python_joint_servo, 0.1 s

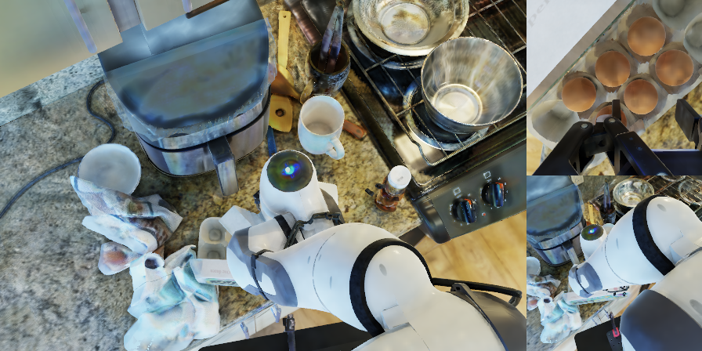R joints 5 -2 6 -159 0 156 69, 378 81 45, 0 0 -100, 85 52 0, 54. Camera 78 173 1284, 32 -6 -95, -18 -98 0
arm.servo_j([0.092, -0.041, 0.106, -2.772, 0.006, 2.721, 1.201])
arm.gripper.move(0.054)

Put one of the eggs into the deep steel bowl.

arm.servo_j([0.091, -0.013, 0.105, -2.785, -0.004, 2.762, 1.209])
